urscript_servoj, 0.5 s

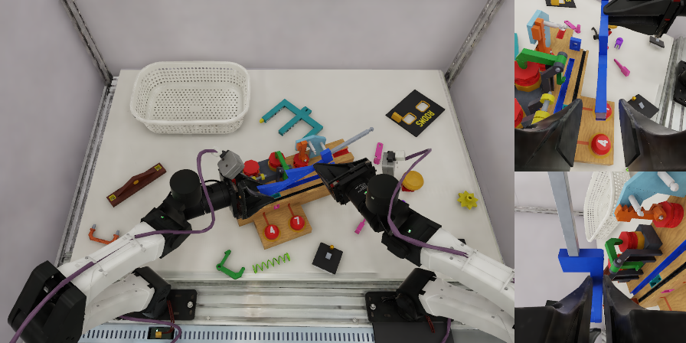R joints 43 49 28 9 19 80, 261 -88 218, 89 40 -22, -10 -31 -95, 12. L joints -36 57 24 27 30 -11, 211 40 194, 40 -91 -8, -88 -41 25, 40. Camera -182 46 958, 50 1 -86, 1 -100 -1
servoj([0.7511, 0.8626, 0.4828, 0.1547, 0.3306, 1.3991]) # right
rq_move(220) # right
servoj([-0.6331, 0.9872, 0.4158, 0.4756, 0.5253, -0.1911]) # left
rq_move(144) # left

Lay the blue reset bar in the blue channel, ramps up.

rq_move(255) # right
servoj([-0.6345, 0.9929, 0.4533, 0.5134, 0.5249, -0.1916]) # left
rq_move(143) # left
